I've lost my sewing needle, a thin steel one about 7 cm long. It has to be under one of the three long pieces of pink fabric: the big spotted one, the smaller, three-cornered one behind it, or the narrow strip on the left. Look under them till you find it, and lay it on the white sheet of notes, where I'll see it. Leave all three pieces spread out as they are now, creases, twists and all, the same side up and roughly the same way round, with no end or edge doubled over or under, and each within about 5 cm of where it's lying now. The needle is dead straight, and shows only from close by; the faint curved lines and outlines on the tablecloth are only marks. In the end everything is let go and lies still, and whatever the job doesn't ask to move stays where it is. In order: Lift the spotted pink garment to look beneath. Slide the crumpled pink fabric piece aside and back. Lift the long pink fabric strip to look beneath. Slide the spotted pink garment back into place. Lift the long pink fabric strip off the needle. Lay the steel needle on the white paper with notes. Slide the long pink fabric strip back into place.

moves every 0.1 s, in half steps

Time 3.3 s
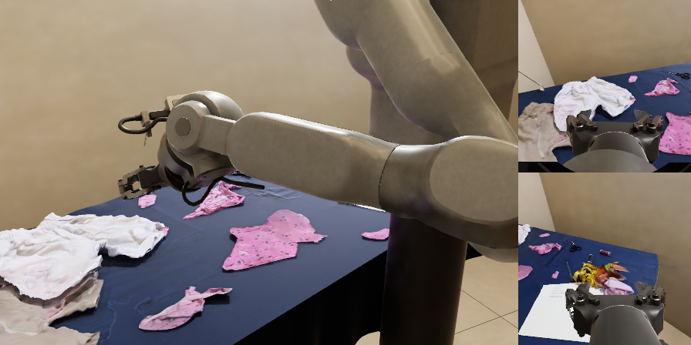C523 R599608622426560531538499592090e662586511 L457608486459558570587501550089e559564383

R497502497500496497460 L507504510496500499460
R493504493500492494460 L513508518493500496460
R489504492501488493460e549462513 L518506527493502496460
R489504492501488493462e559450514 L517506525493502496473e460490480
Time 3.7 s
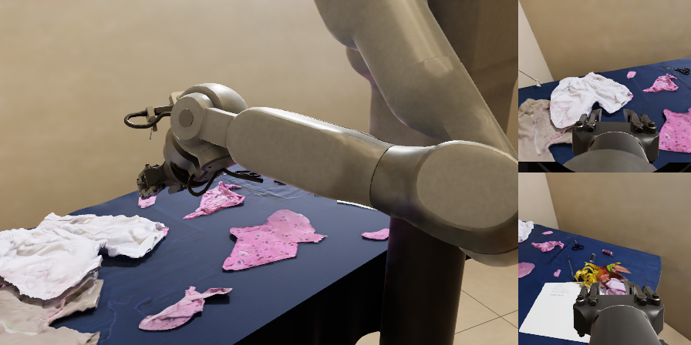C523 R598608622426561528534498594043e667583512 L460610489460563567586501550042e555564382

R494508489499488490474 L514504523494502497484e456482476
R493506490499490493486 L520508520493502496494
R490504490500488494500e544458518 L521508521492500494500
R490506490500488492500e552446521 L523510525492502494500e387424449
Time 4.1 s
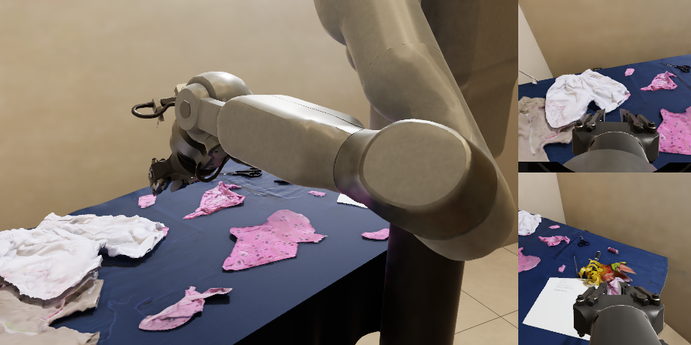C523 R596608620427564523527496596023e674576515 L462611493462567563586501551032e542557375

R496510487499488490500 L525512523490504493500e387432463
R493506490499490493500 L521510518492504494500
R492504492500490494500e534460523 L518510518492502497500
R492504492500488492500e538452527 L518508521493500496500e408464499
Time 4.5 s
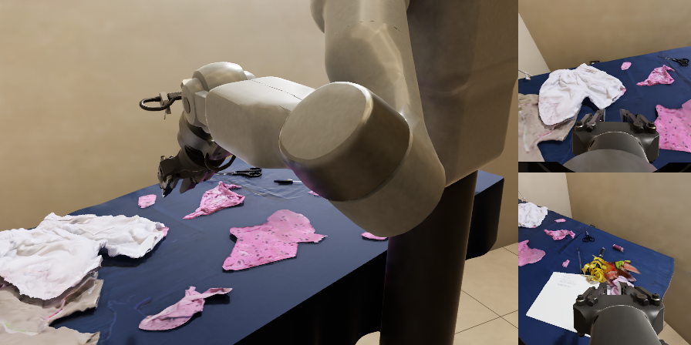C523 R595609619429568518520495598023e681569519 L465613497464572559586501551032e524549371

R493508487499488490500 L523508525492502494500e400464504
R490506490500488492500 L523510523492504494500
R492504492500490494500e523466523 L518506521493504496500
R492504492500490494500e525460525 L516506521493500496500e422482521
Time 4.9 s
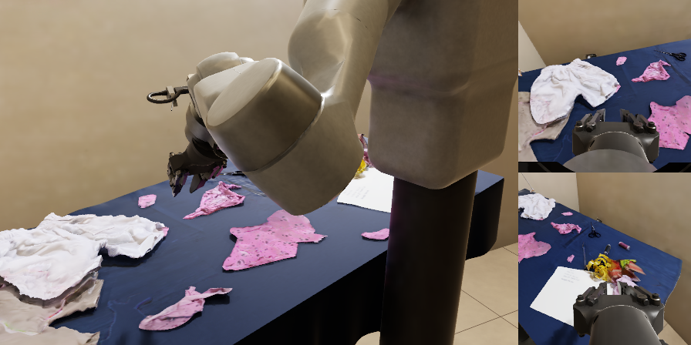C523 R593610617431571513513494599023e685563524 L469615501468577555587501550032e507545374

R492508489500488492500 L517508523493500496500e414480527
R490506490500488492500 L520508523493502496500
R490504490500488492500 L520508523492502494500
R492504492500490494500e516468527 L516506521493502496500e415466540
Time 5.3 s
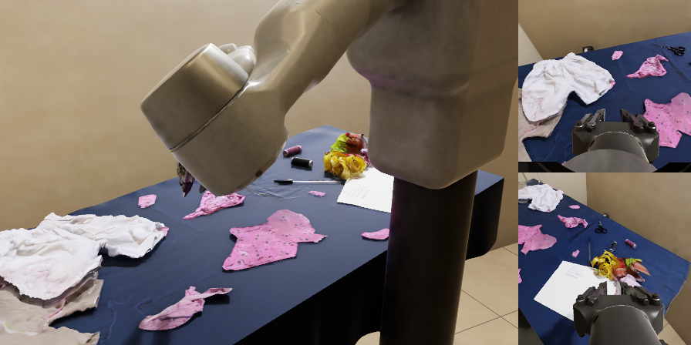C523 R591611616433574509505493600023e687559530 L473617505471581550587500550032e492543380

R492504492500490494500e517464528 L513506521494502497500e405452547
R492508489500488492500 L514512517492502497500
R490506490500488492500 L516510518490502496500
R490504490500488492500 L517508523492500494500e483560537
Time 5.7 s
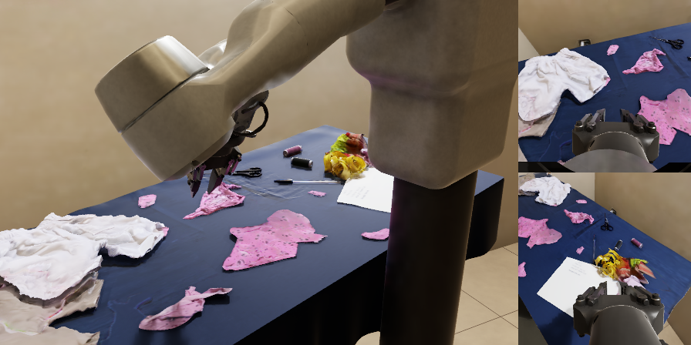C523 R590612614437577504498493600023e690554535 L476619508474585545587501549032e481544388

R492504492500490494500 L511506523496500496500e473530535
R492504492500490494500e508470528 L513508518494500497500
R490506490500490494500e510464533 L516510518494500497500
R493506490500488492500 L520510523494502497500e470520541
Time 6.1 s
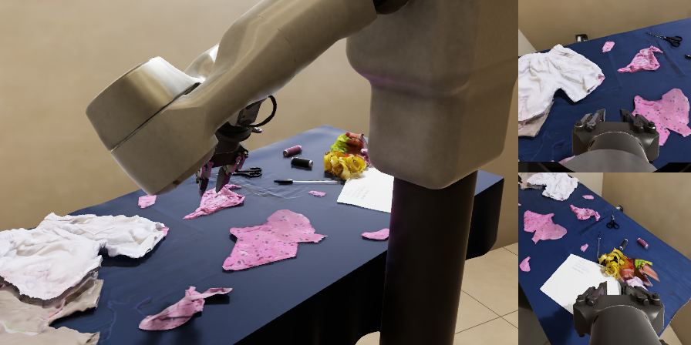C523 R588613613440580500491493599023e691549540 L480621512476588541587501549032e477551395

R492504489500488492500 L517510520493500496500e467518544
R492504492500490494500 L513508518
R492504492500490494500 L513508518496500499500
R493506490500488492500 L520512517494500497500
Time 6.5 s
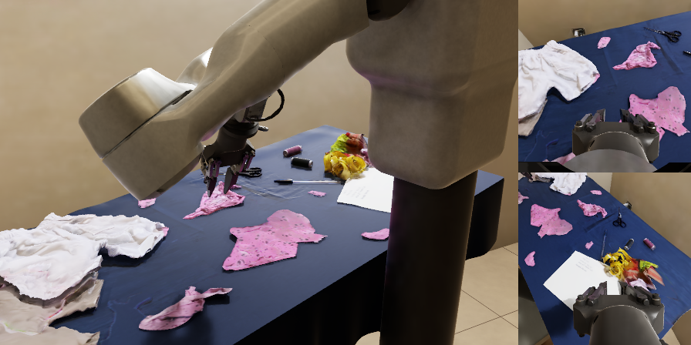C523 R586613611443582496484493598023e691546545 L483623516478590538587501549032e473555402

R493506490500488492500e500470537 L520510520496500496500
R492506489500488492500e500468537 L518512518494500497500e480516540
R492504492500490494500 L514510517e477508537
R492502492500490494500 L516510516496502499500
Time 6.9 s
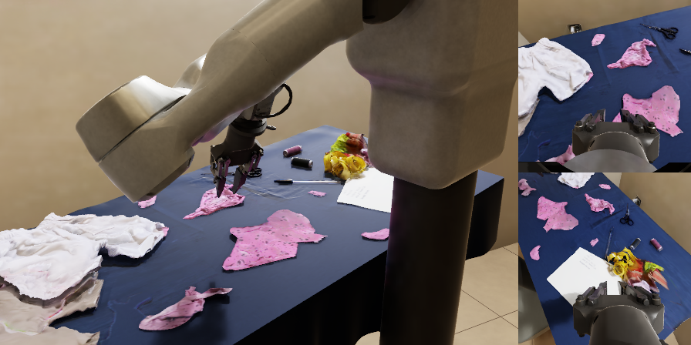C523 R585614610447585493477494597023e690541552 L487625519479591535587501549032e470560410

R493506490500490494500 L518512516
R493506490500488492500 L518512518497500497500
R493506490500488492500e494472537 L520512517e480502537
R493504493500490494500 L516510516499500499500e472490537
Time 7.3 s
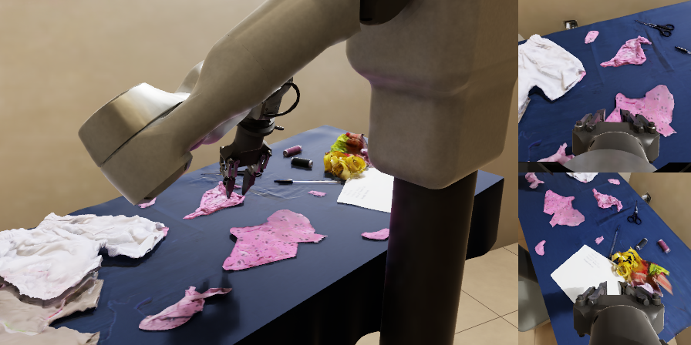C523 R583615608452587489470495595023e689538557 L491627523481592533587500549032e468563417

R493504490500490494500 L516510513496500499500
R493504490500490494500 L520512514
R493506490500488492500 L520512517497500497500
R493506490500488492500 L518514516e479494541
